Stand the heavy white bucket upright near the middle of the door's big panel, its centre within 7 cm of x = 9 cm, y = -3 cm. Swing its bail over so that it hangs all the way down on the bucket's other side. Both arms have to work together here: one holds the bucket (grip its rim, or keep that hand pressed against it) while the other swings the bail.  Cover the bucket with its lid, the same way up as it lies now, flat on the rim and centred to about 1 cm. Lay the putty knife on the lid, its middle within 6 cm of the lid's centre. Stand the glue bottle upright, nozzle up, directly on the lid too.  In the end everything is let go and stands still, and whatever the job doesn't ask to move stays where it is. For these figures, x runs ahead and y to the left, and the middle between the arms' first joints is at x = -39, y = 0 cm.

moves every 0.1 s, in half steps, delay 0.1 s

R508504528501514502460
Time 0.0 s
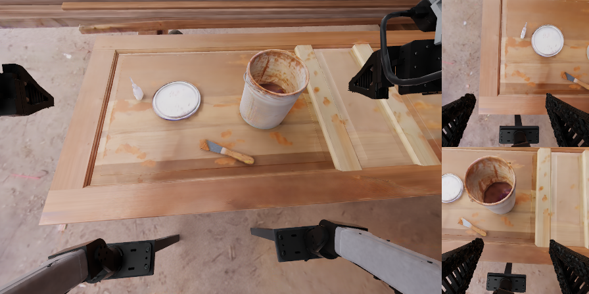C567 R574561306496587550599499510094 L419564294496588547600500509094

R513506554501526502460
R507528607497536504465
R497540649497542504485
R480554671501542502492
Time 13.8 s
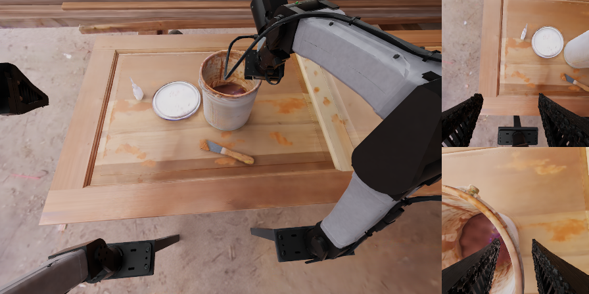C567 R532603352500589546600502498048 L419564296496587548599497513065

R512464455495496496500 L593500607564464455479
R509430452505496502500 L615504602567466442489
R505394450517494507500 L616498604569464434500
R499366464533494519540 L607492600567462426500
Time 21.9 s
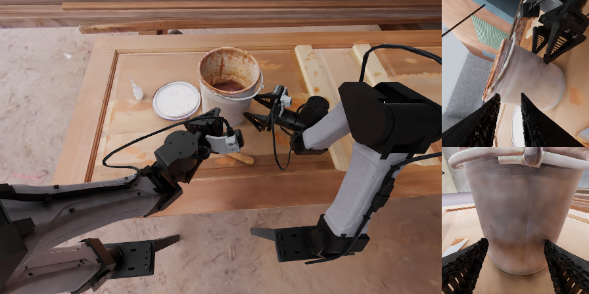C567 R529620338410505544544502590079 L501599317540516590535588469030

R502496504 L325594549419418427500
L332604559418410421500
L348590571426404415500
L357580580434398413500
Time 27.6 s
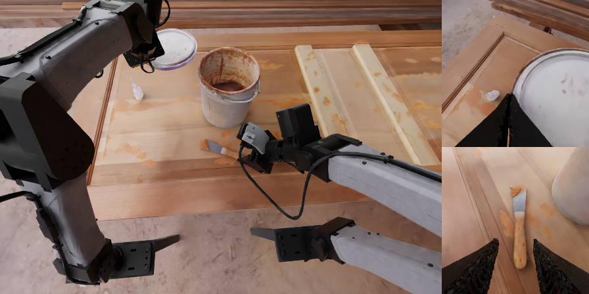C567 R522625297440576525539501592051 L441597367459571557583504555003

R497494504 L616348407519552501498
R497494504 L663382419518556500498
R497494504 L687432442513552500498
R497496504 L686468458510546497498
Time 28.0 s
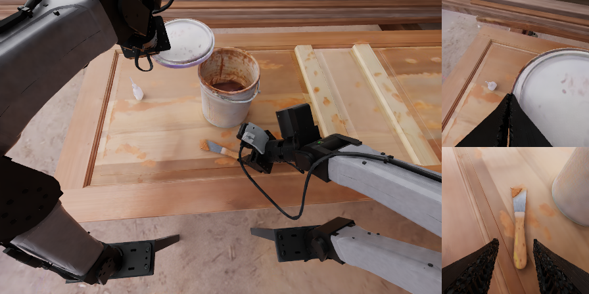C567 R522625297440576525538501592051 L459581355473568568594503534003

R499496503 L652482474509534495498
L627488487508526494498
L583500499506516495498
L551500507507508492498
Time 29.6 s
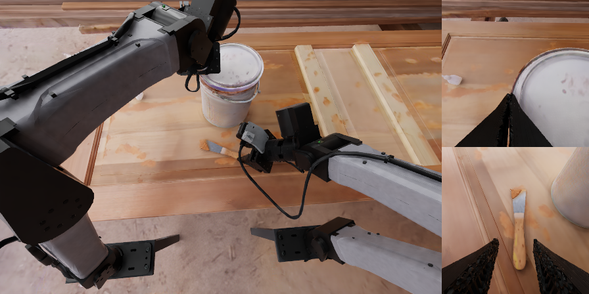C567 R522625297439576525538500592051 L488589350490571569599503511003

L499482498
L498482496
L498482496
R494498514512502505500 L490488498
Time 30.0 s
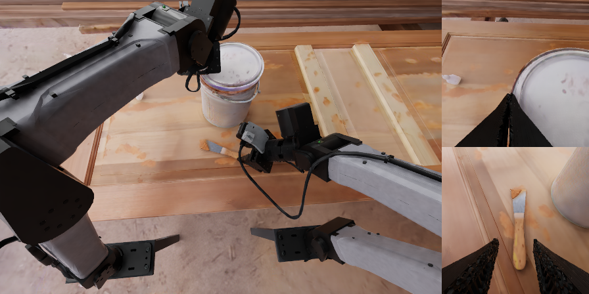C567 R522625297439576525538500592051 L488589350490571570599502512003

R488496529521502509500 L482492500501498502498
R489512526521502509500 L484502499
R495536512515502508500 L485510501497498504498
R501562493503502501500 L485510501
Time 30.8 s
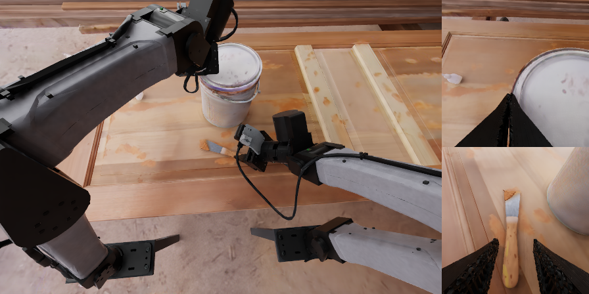C567 R520632301437572530538495592051 L487589350489571570599502513003

R493536495489500497500 L491502500499498503520
R491526500492500497500 L491502500499500503514
R489522501495500498500 L493502499
R491520500495500498500 L496484500503500501500
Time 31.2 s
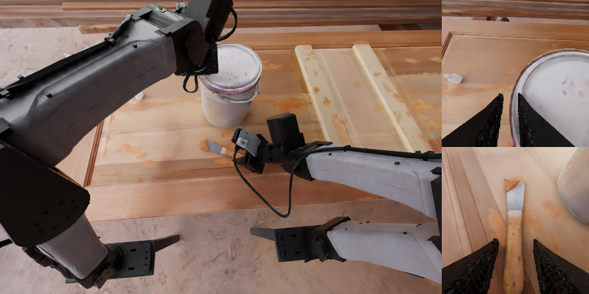C567 R519636300438574527537498593051 L486589350489571570599502513022

R495520498495500498500 L499464498505500497500
R496516497495502498500 L504432500512504493500
R496512497 L507404501519506490500
R498510496 L505402506519514488538
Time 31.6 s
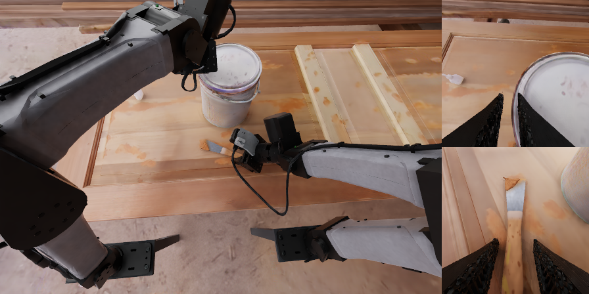C567 R519638301438575525537499593051 L486586350490569571599500514022

R498510496 L503412510517522489538
R498510496496502497460 L470462516508530494519
R498510496496502497460 L440510518499536498500
R499510498497502499469 L408558514495540503500
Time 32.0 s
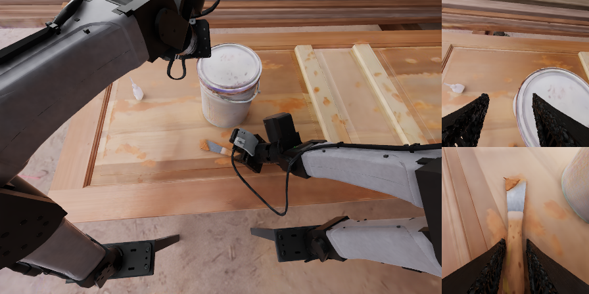C567 R518638301439575525537499593022 L479577351499566575600495506059

R501508497497500499478 L397582514493542504500
R503508496497500499478 L399582510500546504500
R504508495496500497478 L404570510510548502500
R509500484488500495490 L404560506519548501500
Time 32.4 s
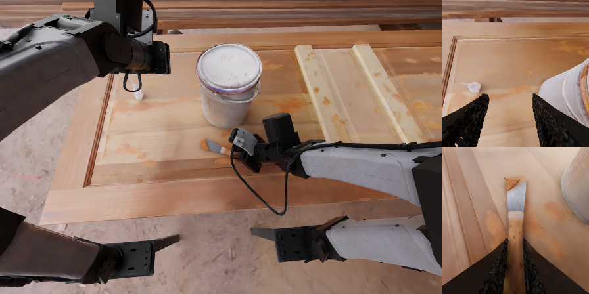C567 R518638301438574525537499593022 L457592351504572569600497498059

R515490469482500491490 L402550507527548499500
R514462466482500491490 L396552500530542502500
R510438463482500491490 L392556496531536504500
R485390476489496497490 L417560496525528505500
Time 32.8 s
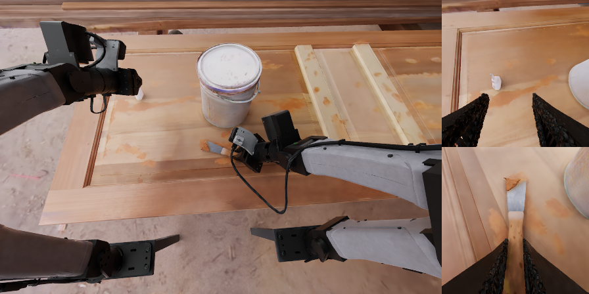C567 R519635299441578521538504593022 L430609346512569571599497486059

R462356488496494502490 L440562507520522503500
R454334502500500504490 L484552522514522501500
R458330506499506503490 L515560528506522499500
R473332526499522503490 L526550520501518497500
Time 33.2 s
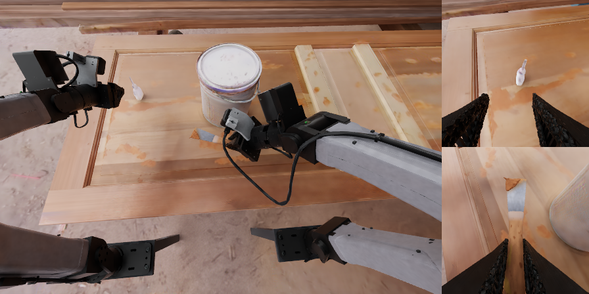C567 R511614302438575522535501594022 L419614346513564576599500483059

R484332542499536503490 L525538514499514498500
R503340571503554505490 L523528508499514498500
R516352595504568507490 L524528508498514496500
R538392624501580506490 L523530506496512497500
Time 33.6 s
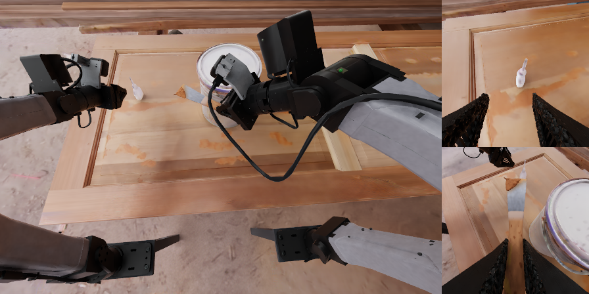C567 R505584313439570538550497587022 L419616348514563577598501482059

R555424643499590507490 L523530506496512497500
R568460647498590505490 L520526503496510497500
R578478649501588506490 L515514503499508498500
R570496624502572504490 L506500503
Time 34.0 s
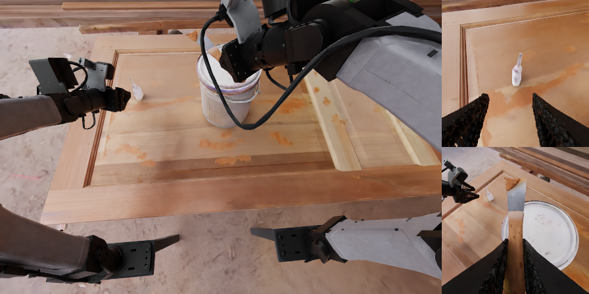C567 R508573335455567559579499561022 L422620348518564575597499477059

R560504602504556503490 L502496504
R542510566503538501490 L501496502
R530512543503524501490
R520510526503516501490
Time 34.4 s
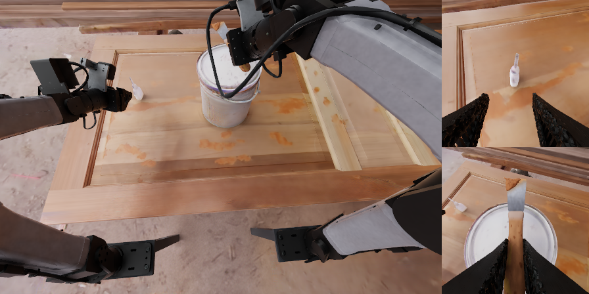C567 R514580348474571565593499538022 L423620348519563575597499476059

R516508518503510501490
R516500517504508500490
R515496515506506499490
R515494515506506499490
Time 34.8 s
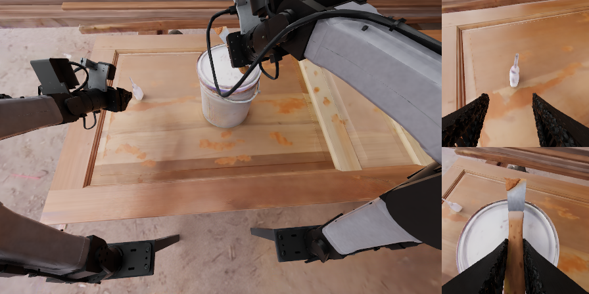C567 R515582349475572565593500536022 L423620348519563575597499476059

R515492515507506501490
R514490513507506501490
R514492513507506501490
R513494511504504500490
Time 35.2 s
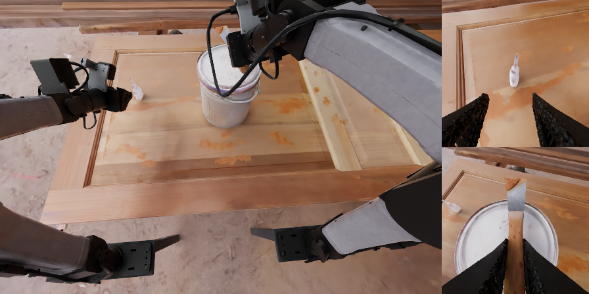C567 R515581350476572566594499535022 L423620348519563575597499476059

R508496507
R505498502
hold
hold
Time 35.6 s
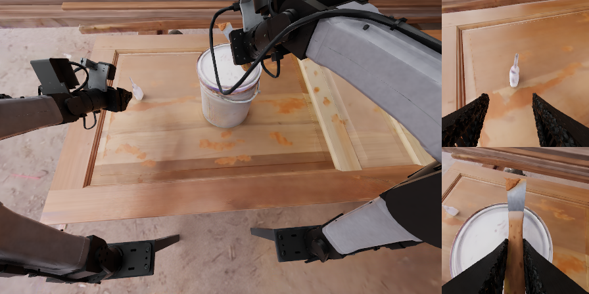C567 R516581351477570567594499534022 L423620348519563575597499476059

hold
R499508498 L498506517502490499500
R499518498496500497490 L495512534504482500500
R500528496494500497490 L508532545503480501500
R499530498493500495490 L517548550501480502500
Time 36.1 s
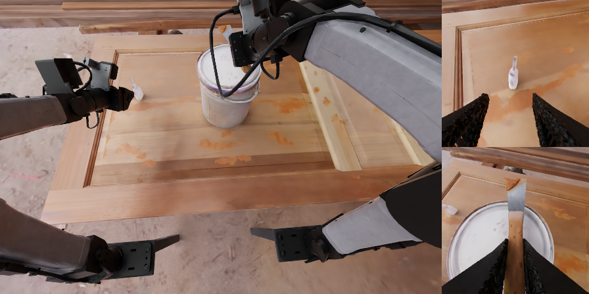C567 R517582351477571567594499534022 L424621350518563575597499477059

R499538498491500496490 L512548548501484502500
R497542499491500496490 L502538546503486501500
R498534496491500496490 L488528547504486500500
R497522499495500498490 L486524546505488502500
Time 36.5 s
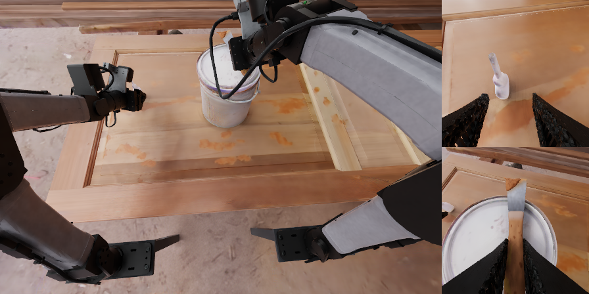C567 R517586351479573565594498533022 L429630356516565574598498480059

R497510499497500499518 L489526540504490500500
R497508499497498499518 L494526532503492501500
R497508499497498499516 L493518522501492502500
R496510497 L490508515501494502500
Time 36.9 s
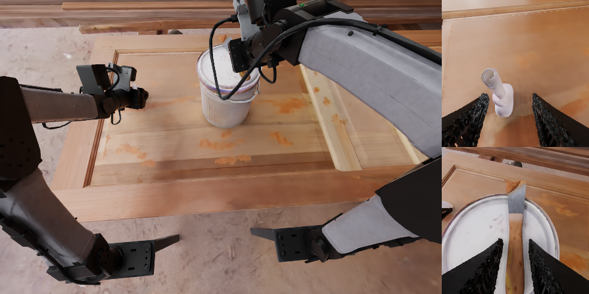C567 R517587351479573564594498533039 L429634361515564575598499482059

R496490497501500502500 L488500511503494501500
R497470499505500502500 L489502508503494501500
R499438498513500507500 L488504507501492502500
R501408497519500510500 L487504505501492502500
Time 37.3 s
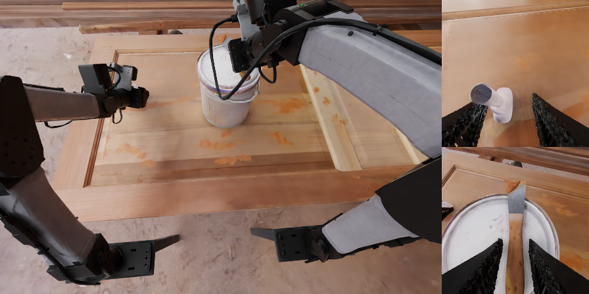C567 R517587351479573564594498533039 L429634362515564576598499481059

R515398465519500510500 L488506504500494500460
R528390433519500510500 L493504504500496500460
R552398384516500509500 L495502503500498500460
R568422351510500506500 L496500502500498500480
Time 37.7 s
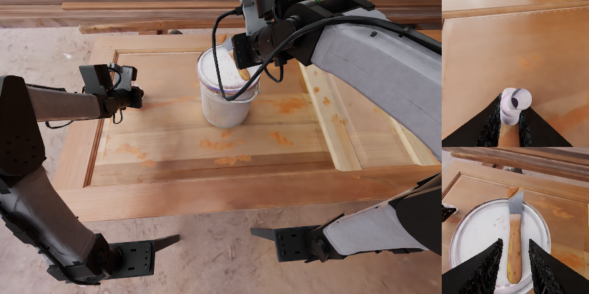C567 R519579347477569568594499533039 L428635362513564576599499484017

R568450354 L497500499500498500488
R558462370503500501500 L500500500500500500488
R538478405 L501488493496500500488
R527492427497500499500 L501478486490500498490
